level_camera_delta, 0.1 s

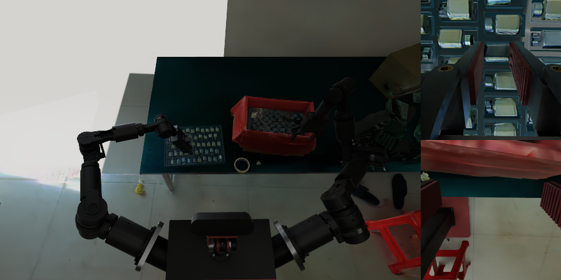R 467 1061 584, 0 100 2, 100 0 0, 86. L -111 1266 625, 32 95 3, 9 0 -100, 25. Camera 1301, 1 88 48, 100 -1 0

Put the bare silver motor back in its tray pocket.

R500500500 L500503500500500501495
